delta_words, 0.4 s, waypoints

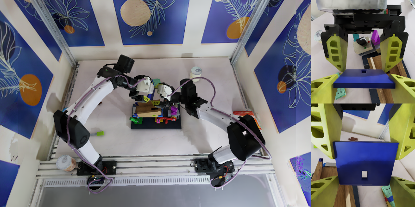R -19 731 482, -92 24 31, 22 -34 91, 65. L -45 698 476, 71 70 8, -21 32 -92, 65. Camera 949, -2 86 51, 100 2 0

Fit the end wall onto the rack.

R left 1 near 3 ccw 1 open 20 L up 2 near 2 tipaway 0 close 41
